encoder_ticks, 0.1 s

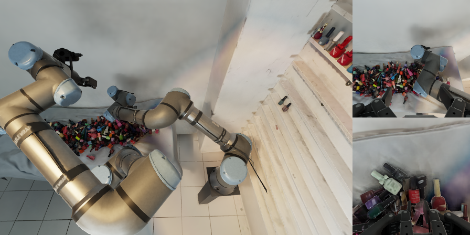R joints -32 -156 -47 -74 78 64, 594 279 111, 11 -22 -97, -11 -97 21, 25. L joints -45 -52 -111 -85 71 43, 370 366 628, 49 2 -87, -2 -100 -3, 87. Camera -188 -29 1145, 57 -4 -82, -6 -100 0
1680,268,1512,1206,2937,2779,25,1535,1457,790,1081,2851,2533,87

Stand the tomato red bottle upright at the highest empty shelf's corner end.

1677,256,1526,1204,2941,2775,25,1535,1457,790,1081,2851,2533,87
